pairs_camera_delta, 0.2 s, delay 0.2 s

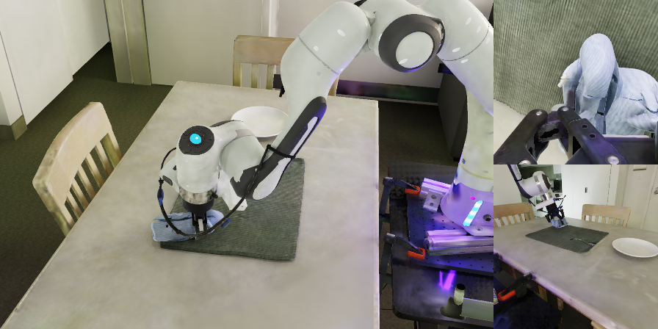R -120 149 1298, -7 57 82, 16 82 -56, 62. Camera 892, 1 -82 -57

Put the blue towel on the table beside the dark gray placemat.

position x=+2 y=-30 z=-21 grip=-40
